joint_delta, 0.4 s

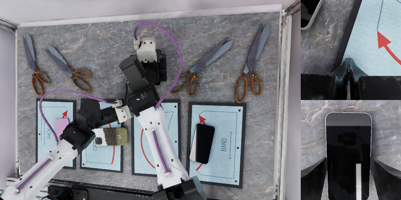R joints 25 145 123 -31 17 20, 564 -82 21, 65 -1 -76, -2 -100 0, 72. L joints -29 122 73 8 33 26, 409 -17 25, 28 -79 -54, -94 -33 0, 0. Camera 456 -199 681, -3 19 -98, 1 -98 -19

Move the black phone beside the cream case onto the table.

R499501493529507487484 L499502492498493498500
